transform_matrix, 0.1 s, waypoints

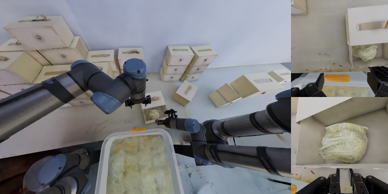R 246 -126 67, 28 48 -83, 15 -88 -46, 21. L 299 32 295, 0 0 -100, 10 -100 0, 87. Camera 89 17 785, 49 -6 -87, -5 -100 4
right matrix: 0.948 0.149 0.281 0.246 -0.006 -0.875 0.483 -0.126 0.318 -0.460 -0.829 0.067; gripper: 0.021
left matrix: 0.995 0.098 0.000 0.299 0.098 -0.995 -0.001 0.032 0.000 0.001 -1.000 0.295; gripper: 0.087

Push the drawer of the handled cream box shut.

right matrix: 0.948 0.150 0.279 0.246 -0.002 -0.878 0.479 -0.126 0.317 -0.455 -0.832 0.067; gripper: 0.033
left matrix: 0.995 0.097 -0.001 0.299 0.097 -0.995 0.000 0.032 -0.001 0.000 -1.000 0.295; gripper: 0.088
